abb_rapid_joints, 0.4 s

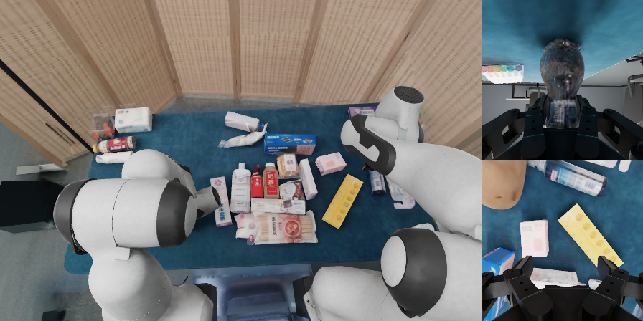R joints -12 -12 -6 -144 -2 131 17, 423 -384 222, 0 0 -100, -98 -20 0, 80. L joints -12 13 5 -159 66 113 -36, 251 408 78, -21 89 -41, -97 -22 0, 35. Camera 8 39 1064, 46 -1 -89, -6 -100 -2
T_ROB_R: MoveAbsJ [-11.7,-12.2,-6.1,-143.5,-1.5,131.3,17.0], vmax, fine, tool0;
T_ROB_R: g_MoveTo 80.1;
T_ROB_L: MoveAbsJ [-12.4,12.6,5.3,-159.4,66.2,112.6,-36.2], vmax, fine, tool0;
T_ROB_L: g_MoveTo 34.5;

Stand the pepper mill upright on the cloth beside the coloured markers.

T_ROB_R: g_MoveTo 80.3;
T_ROB_L: MoveAbsJ [-12.4,12.4,5.3,-159.4,66.2,112.4,-36.1], vmax, fine, tool0;
T_ROB_L: g_MoveTo 66.4;
